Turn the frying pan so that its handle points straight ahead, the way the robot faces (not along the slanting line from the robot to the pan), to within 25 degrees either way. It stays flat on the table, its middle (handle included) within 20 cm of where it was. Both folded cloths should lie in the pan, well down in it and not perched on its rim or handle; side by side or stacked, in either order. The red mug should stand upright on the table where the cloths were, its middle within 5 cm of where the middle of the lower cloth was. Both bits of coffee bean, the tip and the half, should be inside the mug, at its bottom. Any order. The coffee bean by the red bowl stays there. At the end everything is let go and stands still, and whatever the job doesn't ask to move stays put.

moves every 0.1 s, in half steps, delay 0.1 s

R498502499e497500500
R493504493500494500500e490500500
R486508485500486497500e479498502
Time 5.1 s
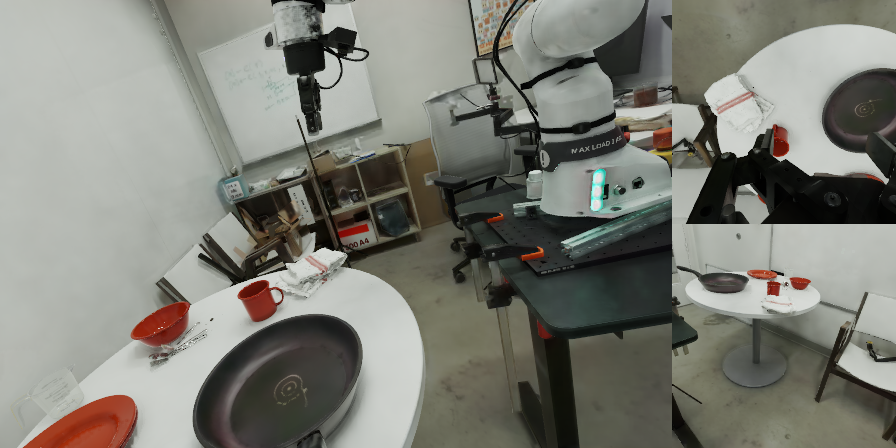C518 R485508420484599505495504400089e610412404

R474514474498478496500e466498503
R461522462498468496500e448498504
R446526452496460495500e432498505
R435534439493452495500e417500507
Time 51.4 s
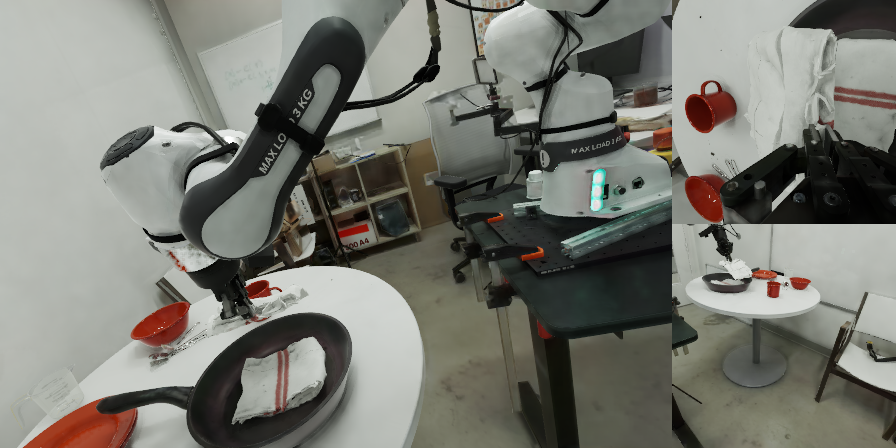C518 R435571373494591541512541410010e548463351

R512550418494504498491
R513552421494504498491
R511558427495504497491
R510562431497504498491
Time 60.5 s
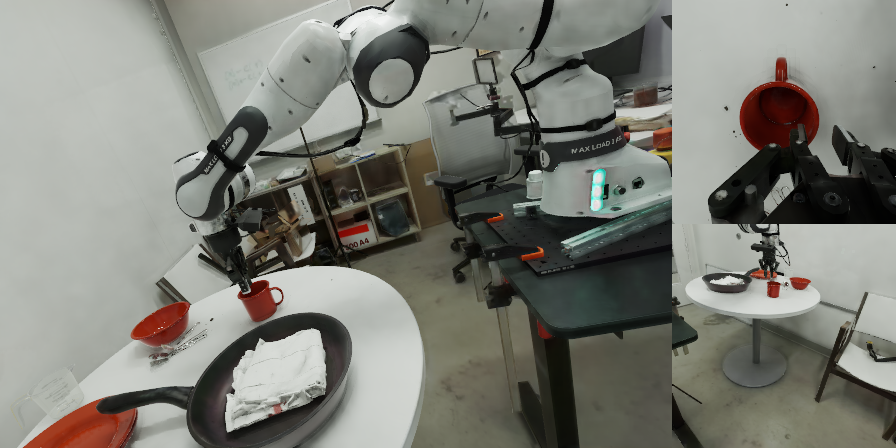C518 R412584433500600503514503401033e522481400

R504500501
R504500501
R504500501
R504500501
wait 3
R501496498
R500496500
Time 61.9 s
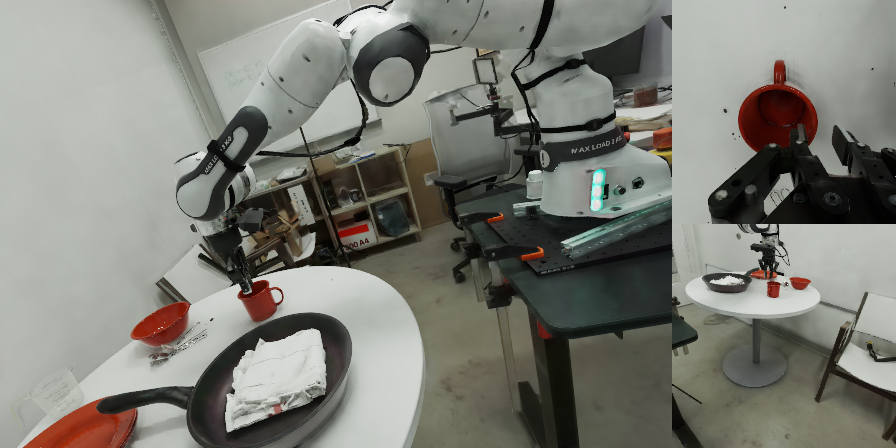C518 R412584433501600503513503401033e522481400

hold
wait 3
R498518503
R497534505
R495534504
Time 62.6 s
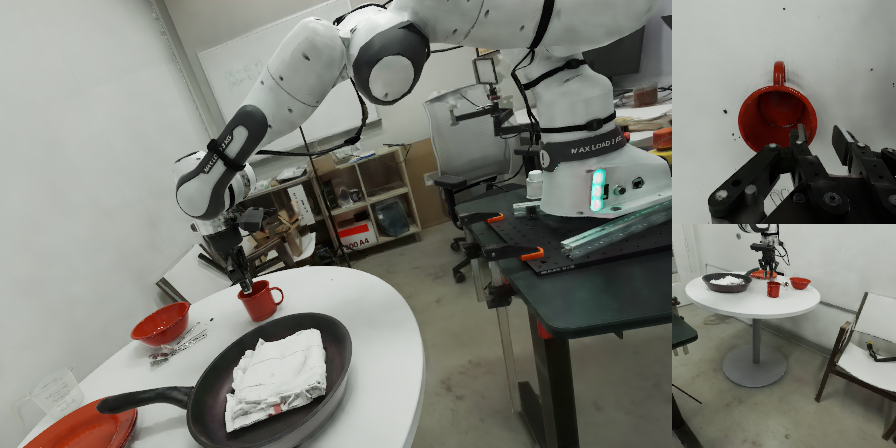C518 R413584433501600503513503401033e522481400

R493544503
R492546501
R487546501
R486542500
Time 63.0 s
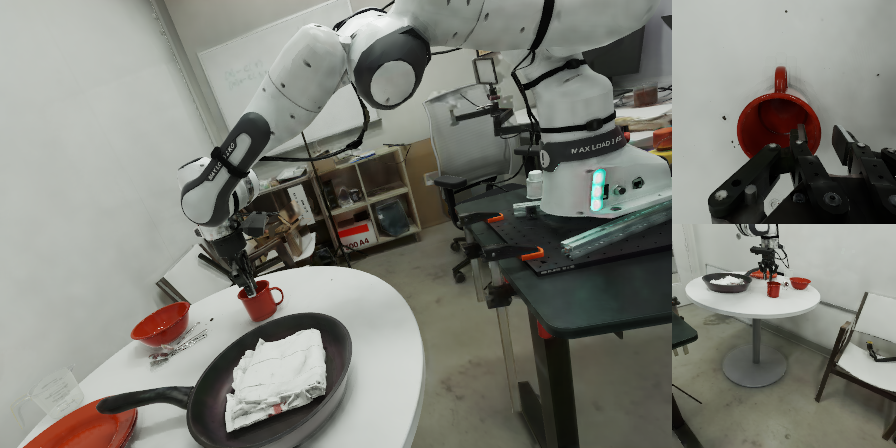C518 R414589434502600504513504401033e522483400

R482538497
R481536496
R481534496497498505500
R480532498497500505500
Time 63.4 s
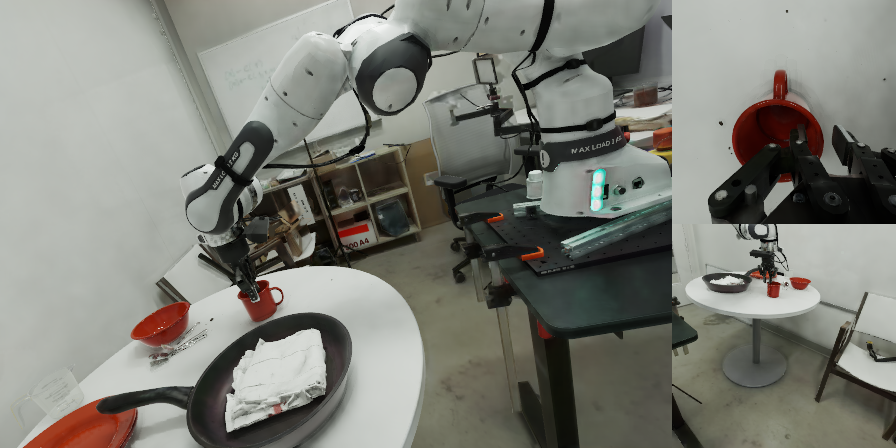C518 R415592434502600505514505401033e521485400

R480530498497500505500
R480526498497500505500
R480522498495500504500
R480518498495500504500
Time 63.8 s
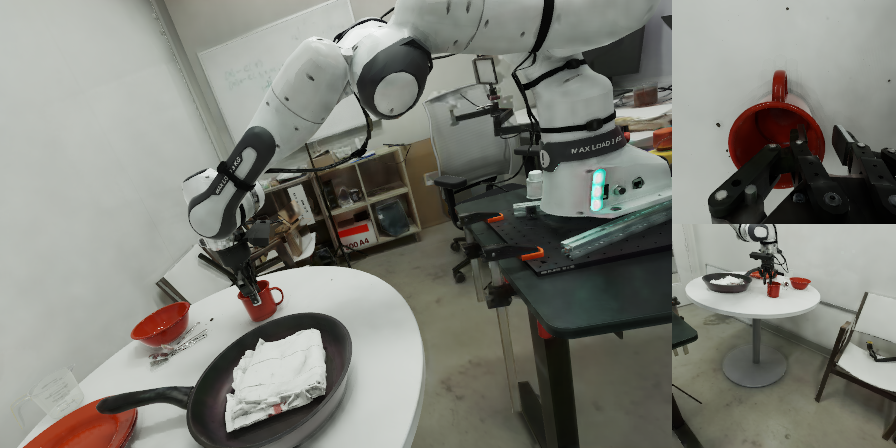C518 R415595434502600506514505401033e521486400

R480516498494500505468
R481516496495500504468
R481514496495500504472
R482512497495500504482
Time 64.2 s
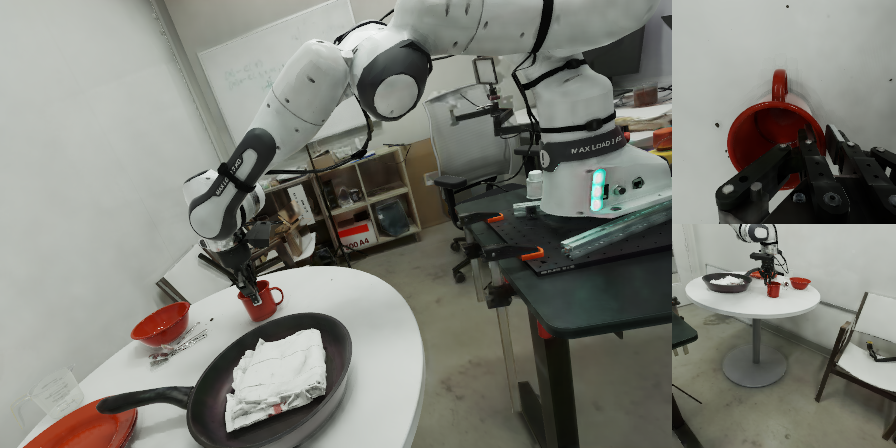C518 R414596434502600505514505401014e521487400

R483506496497500505492
R486504492
R487504491
R490504490
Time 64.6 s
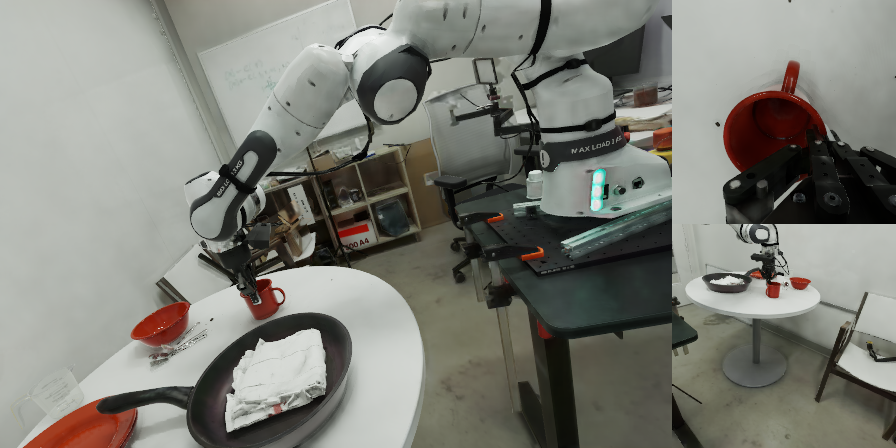C518 R413596435501600504514504401004e521488402

R493504493
R496504495
R496504495
R498504496
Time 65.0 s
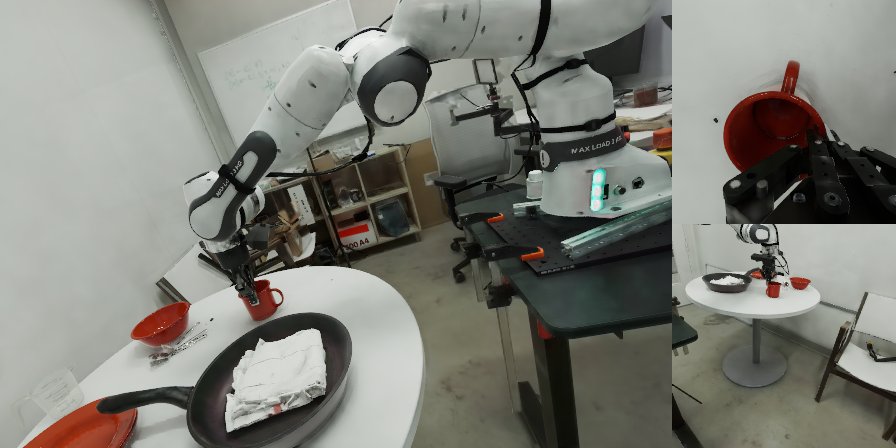C518 R412596434500600504514504401004e521489402

R500504497
R501504498
R502504497
R502504497
R502504497
R502504497
R502504497
R502504497
R508478506
R516450516
R529436535
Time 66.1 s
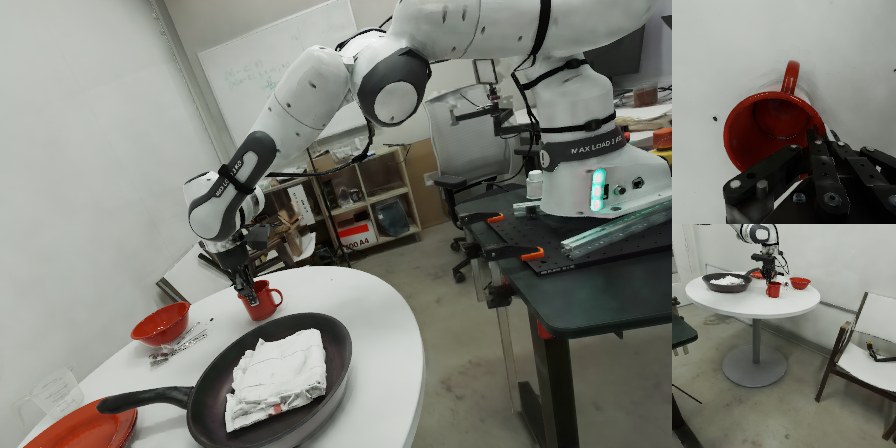C518 R412596434499600503514503401004e521489402

R545424554
R560430570
R572440578
R581454580
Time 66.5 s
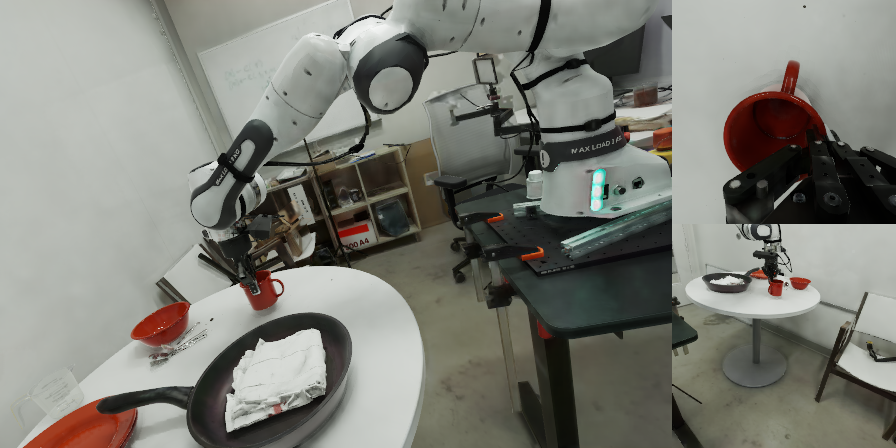C518 R414591441498600503513503401004e521483403

R583464579
R585468578
R584468575
R582474574
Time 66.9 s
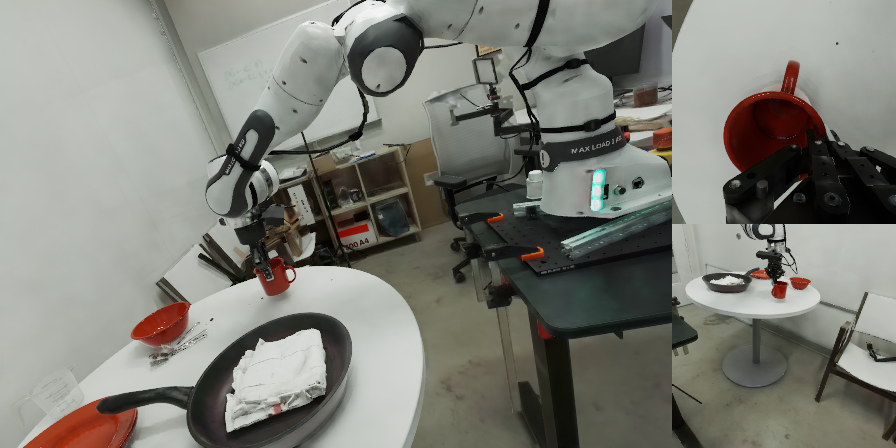C518 R423590453499600503512503401004e522477405

R581480573
R575494566
R572506561
R554508538
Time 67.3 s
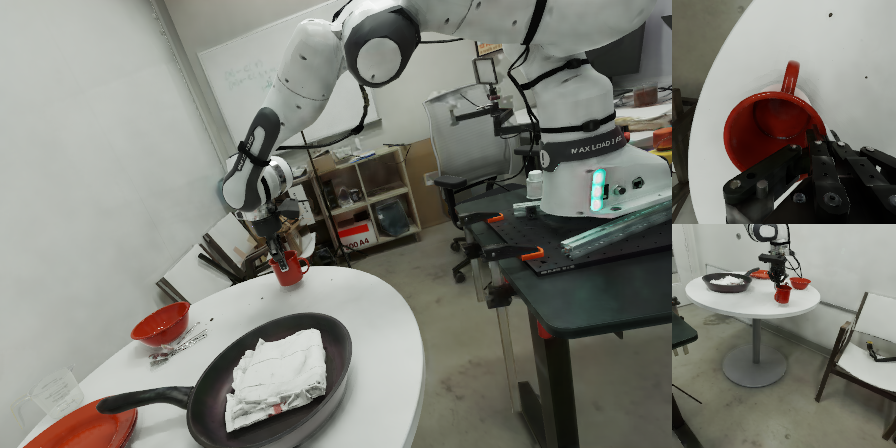C518 R431592465499600503512504401004e523473408

R536506518
R520500502
R512496497
R510494497
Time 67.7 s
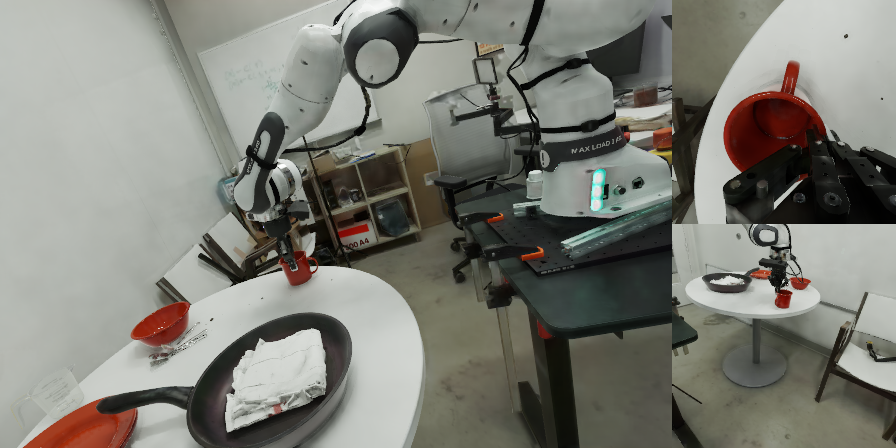C518 R436596468500600503512503401004e523473409

R512496501
R512498501
R512498501
R512500501
R512500501
R513500499501496498520
R513500499501496498520
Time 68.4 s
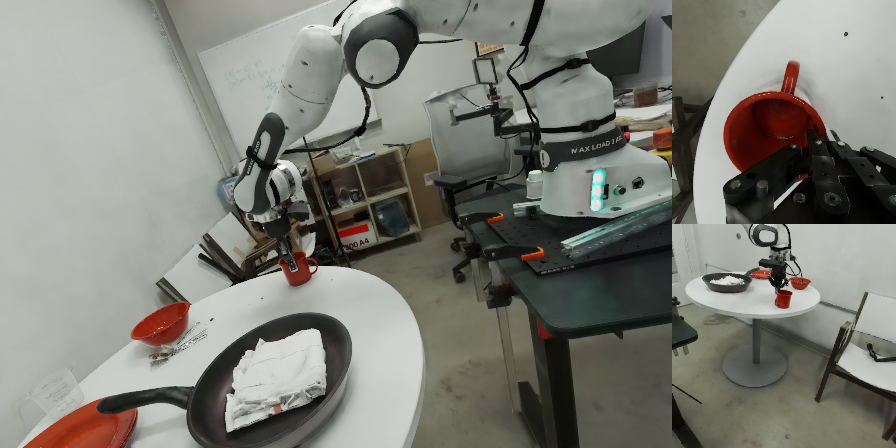C518 R435596468499600503512503401005e523474409

R513500502501496498518
R510494503500496500508
R508490503
R506488502
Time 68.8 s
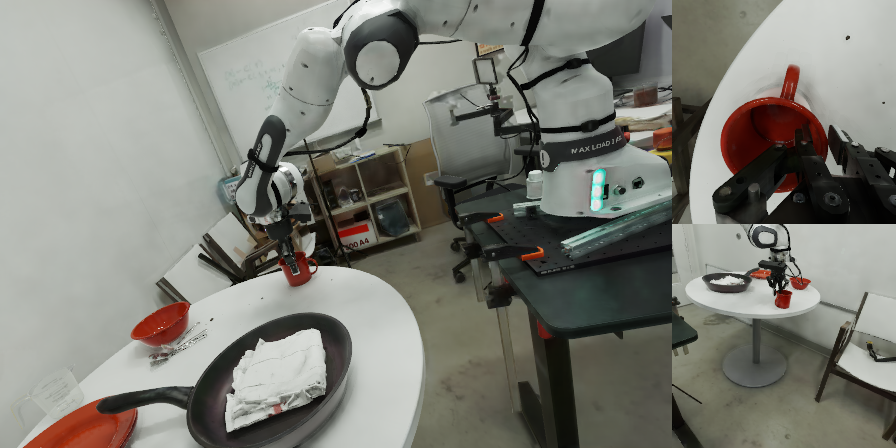C518 R436598468500600503514503401024e523474409

R506486499
R504488498
R504488498
R504494498
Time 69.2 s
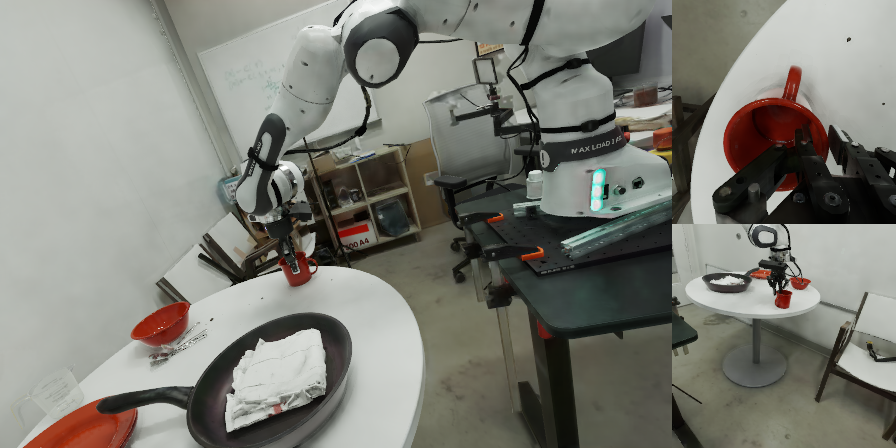C518 R437597468499600503514503401024e523473409

R504498498
R502480497
R501458496
R500420497
